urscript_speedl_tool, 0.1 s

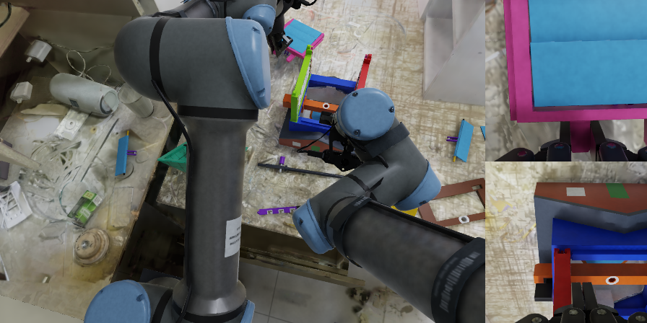R 161 684 382, 11 89 44, -96 -1 28, 2. L 6 811 741, 8 100 4, 74 -3 -68, 15. Camera 885, -12 91 40, 99 13 0

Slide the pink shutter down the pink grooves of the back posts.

speedl(in_tool([-0.010, 0.018, -0.024, -0.01, -0.03, -0.04]), a=5) # right
rq_move(249) # right
speedl(in_tool([-0.006, 0.019, -0.050, -0.04, -0.05, -0.09]), a=5) # left
rq_move(255) # left
